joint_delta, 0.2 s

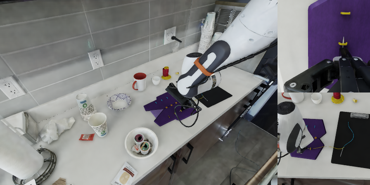R joints 20 24 -16 -134 13 157 85, 511 24 18, -1 0 -100, 100 -4 -1, 1. Camera 159 500 631, 67 -35 -65, -51 -86 -6

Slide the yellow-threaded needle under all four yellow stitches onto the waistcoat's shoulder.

R501500500500500500500522
